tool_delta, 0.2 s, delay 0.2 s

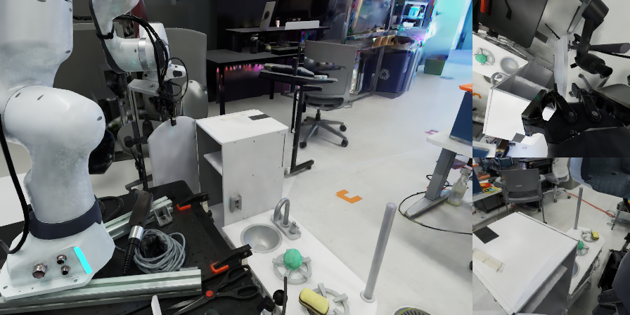R -253 411 1064, 5 100 8, -84 0 54, 42. Camera 836, 0 47 88, 100 0 0

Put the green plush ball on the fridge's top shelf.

R499499484500500500501
